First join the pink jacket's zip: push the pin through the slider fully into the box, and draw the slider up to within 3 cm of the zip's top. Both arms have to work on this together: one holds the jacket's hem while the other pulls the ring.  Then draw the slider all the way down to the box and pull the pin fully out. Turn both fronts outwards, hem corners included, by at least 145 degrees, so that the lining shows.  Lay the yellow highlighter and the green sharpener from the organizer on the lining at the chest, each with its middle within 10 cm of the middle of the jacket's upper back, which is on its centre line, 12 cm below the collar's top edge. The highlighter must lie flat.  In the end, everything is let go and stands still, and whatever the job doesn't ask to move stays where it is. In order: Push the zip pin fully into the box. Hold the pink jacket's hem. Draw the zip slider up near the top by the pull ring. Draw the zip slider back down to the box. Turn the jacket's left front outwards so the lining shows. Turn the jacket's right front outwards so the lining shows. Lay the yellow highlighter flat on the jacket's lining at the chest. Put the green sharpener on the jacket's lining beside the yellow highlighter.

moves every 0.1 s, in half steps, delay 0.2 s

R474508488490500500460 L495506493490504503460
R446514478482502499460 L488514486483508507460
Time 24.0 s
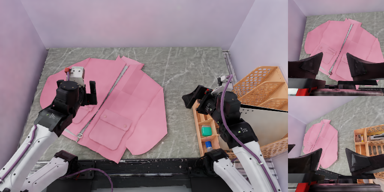C559 R552679353473540587588547506087 L438682363500545589600502498087

R424518467473504498460 L485516478475512510460
R444504476480510499480 L485506482479510509485
R459494484482520501485 L487504482477512510489
R463492485484524502495 L487506478475514510500
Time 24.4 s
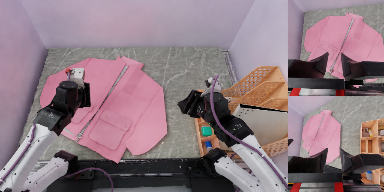C559 R540685348467553578589545507035 L436685361501553585600505495038

R446496478480522503500 L480510475471514510500
R453490481484518504500 L485508480477512510500
R455498483482520503500 L487508478477512510500
R453498481480520501500 L486510476475514510500
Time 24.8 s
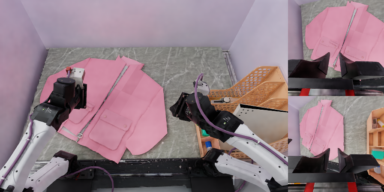C559 R530687344471562573590544499030 L433687358502564577599509490035

R435494473478516503500 L480508475473514510500
R448490480484514502500 L483504480479512509500
R450498479482516503500 L484508476477514510500
R450498475482516501500 L486510474475514510500
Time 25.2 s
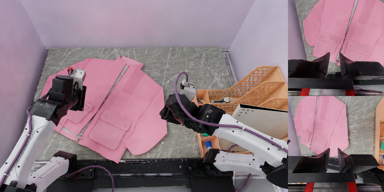C559 R520690340475573564591541489030 L431690355503574567598512483035

R431498470478514501500 L482508472471514510500
R444498476484512500500 L485502478479512507500
R445502474482512501500 L484506476477514508500
R445500468478510501500 L482508474475514508500
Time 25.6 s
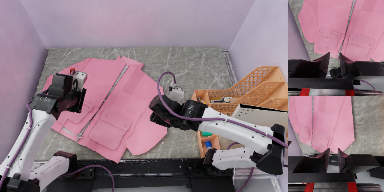C559 R509693336479580557591538481030 L429693351502582557596514476035

R425498461474508502500 L480510473471516510500
R438500465478506501500 L485506478477512508500
R442506462476506502500 L484508474477514508500
R441506458474506500500 L484506472475514508500
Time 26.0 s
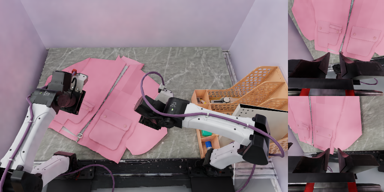C559 R499695333480585549590536475030 L426695349501588547594515470035

R426504455470506501500 L479506471471514510500
R437502461476504500500 L484506476475512508500
R443508456473504498500 L482508472475512508500
R444506454471504498500 L479508471475512510500
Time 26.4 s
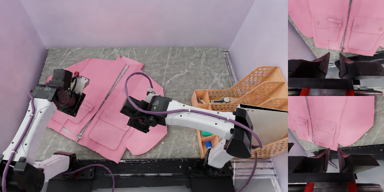C559 R488697329481590539590532469030 L424697346500593536592515462035

R428502452470504501500 L477508471471512510500
R443504456475504498500 L482504476475510510500
R444510454473504496500 L480506475473510510500
R446510450471504496500 L480508473471512510500
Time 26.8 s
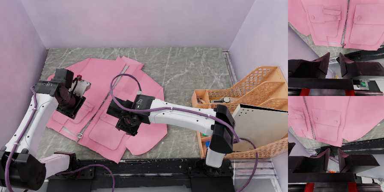C559 R478700325481594528589529464030 L423699343498597524589513456035

R431510448467504497500 L477510471468514513500
R437528447471502496500 L473526468472512512500
R454540448475502494500 L470534464477508512500
R473540454481502495500 L470538464483506509500
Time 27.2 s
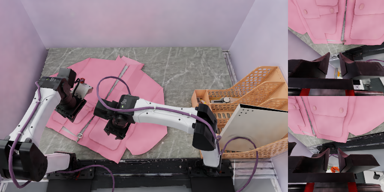C559 R466703320481597516588524460030 L421702341495599512585510449035

R482530464488502498500 L475542467487504506500
R486520476494502501500 L483536478492504503500
R487516482 L488530488
R493522483 L488526490
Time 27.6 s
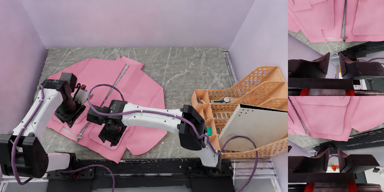C559 R463710316484598508589518457030 L418708336493600504584508446035

R499526482 L491522491
R499526482 L491520491
R500526484 L491518491
R500524484 L490518489
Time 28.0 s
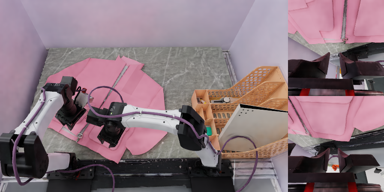C559 R463713315483598508588519457030 L418712336493600504583509446035

R500522484 L490516489
R502518486 L492510489
R500512486 L493504491
R502508486 L493500491
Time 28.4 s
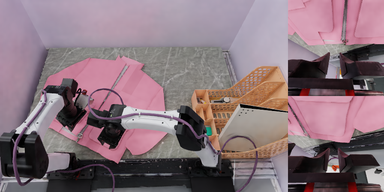C559 R462715315482598508588519457030 L418715336493600505583509445035

R504508485 L492500489
R504508485 L492500487
R504508487 L494500487
R504508489 L494500489
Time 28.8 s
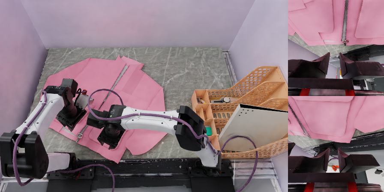C559 R462716315482598508588520457030 L417715336493600506583509446035

R507506493 L497500492
R506504497 L499500494
R506502499 L499500496
R504500499 L499500496
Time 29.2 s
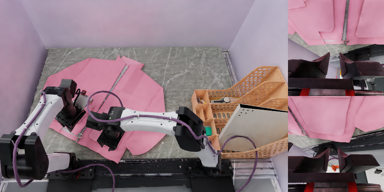C559 R462717313483598508588519457030 L417715335492600506583510446035

R504500501
R504500501
R504500499
hold
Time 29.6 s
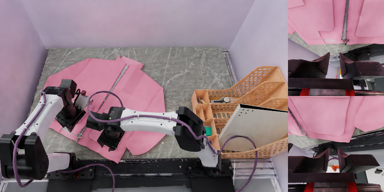C559 R462717313483598508588519457030 L417715335492600505583509446035

hold
R499512506 L504518516510498500500
R498524512 L506532529516498500500
R496532515500502500500 L508540537522498499500
R494534517 L510534551526500498500
R489522520 L509522549524500498500
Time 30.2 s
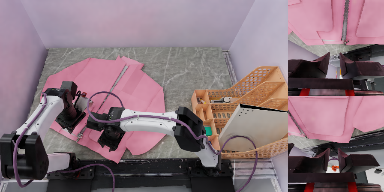C559 R463719313485599507589516457030 L417719334492600505583510446035

R485518519503502508500 L511518543520500499500
R484516517503502508500 L509518533514498500500
R486518514501500508500 L508522525510498499500
R487516518501502508500 L507522521508498499500
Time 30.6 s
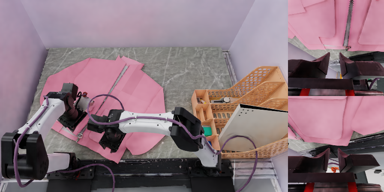C559 R463723313486599507589515457030 L417722338492599512583513447035

R487516518503502508500 L507522519508498499500
R486516514501502506500 L509520517508498499500
R486516514501500506500 L507520517508498499500
R486512516501500506500 L507514517506498499500
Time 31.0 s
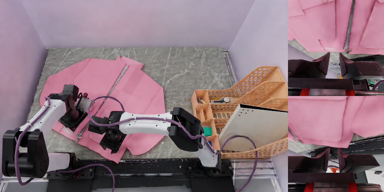C559 R463726313486599507589516457030 L417725339492599513583514447035

R488506516503500506500 L507508517506498499500
R488500514501500506500 L507504517506498499500
R488498514501502508500 L508502515506498499500
R490498514501502506500 L508502515506498499500
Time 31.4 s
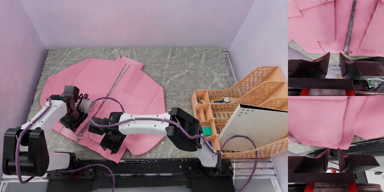C559 R463727313486599507589516457030 L417727339492599513584514447035

R490498514501502506500 L508502513506498499500
R490496512 L506502511
R492496511 L505500509
R495496507 L503500504
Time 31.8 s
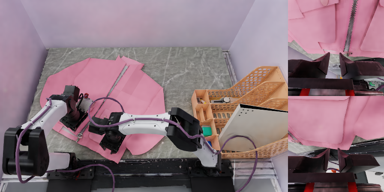C559 R462728314485599507588517456030 L417727340492599515584515447035

R496498501
hold
hold
hold
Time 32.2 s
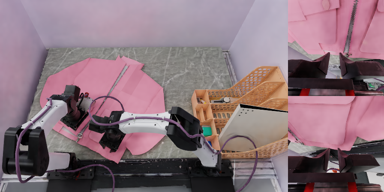C559 R462728315484598508588518456030 L418727341492598516584515448035

R502506502 L502506500496500501500
R505514505 L504512499492500499500
R505514505 L504512499492500499500
R507520505 L504512499492500499500
R507520503 L502508502494500501500
R506520501 L502506502
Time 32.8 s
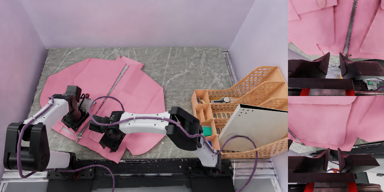C559 R462728315483598508588519455030 L418729340492599511584513447035

R506522501 L502508502494500499500
R504522501 L500508500494500499500
R504520501 L500508500494500499500
R506518501 L500504500494500501500
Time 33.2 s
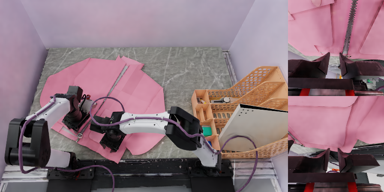C559 R462730315483598508588519456030 L418731339492599507584511447035

R506516501 L500502502
R506514499
R506512501
R508510499500498498470
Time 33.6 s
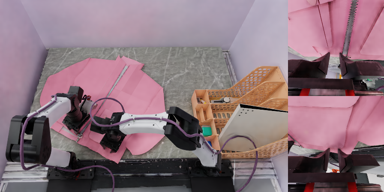C559 R462732316483598508588519456030 L418732339491599505584510447035

R508510499500498498470
R508508501500498498481
R508510497
R506506499
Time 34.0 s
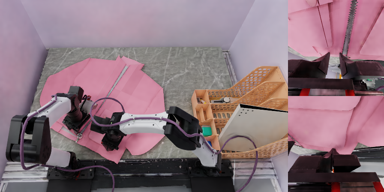C559 R462732316482598508588519456000 L418732339491599505584510447035

R502502498
hold
hold
hold
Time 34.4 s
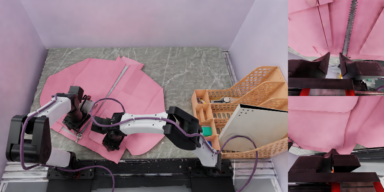C559 R463733316483598508588519456000 L418732339491599505584510447035

hold
R498500498500500500530
R495500497500500500530
R493500495500500500526
R493500493
R497506492
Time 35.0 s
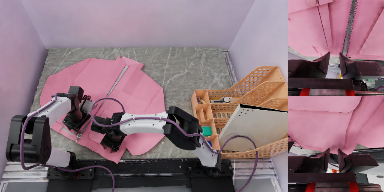C559 R462733316482598508588520456030 L418732339491599505584510447035

R497510492
R497512494
R497514494
R497514494
R497514492
R497514494499502496470
R497512494499502496470
R493512495502500498481
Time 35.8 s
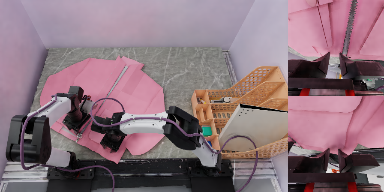C559 R462733316483598507588519456020 L418732339491599505584510447035

R488506500
R488506500
R488506500
R488506500
R488506500
R488506500
R488506500
R488506500
R488506500
R488506500
R488506500
R492482499503500504500
R496458501
R493454497500500500531
R489448492499500496531
R484446488497502492527
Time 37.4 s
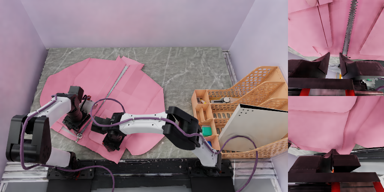C559 R463733315484599506588517456004 L418732339491599505584510447035

R487456484496502488500
R501482482496502486500
R513498482496502488500
R516502485497502490500
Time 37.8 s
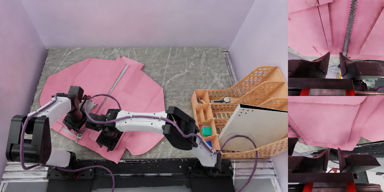C559 R458727316485599506589516457031 L418732339491599505584510447035

R510502488
R508506489
R506508489
R506504489
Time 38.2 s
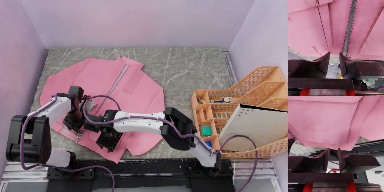C559 R459729315488599505589513457031 L418732339491599505584510447035

R506502489
R506498489
R506498489
R506498489
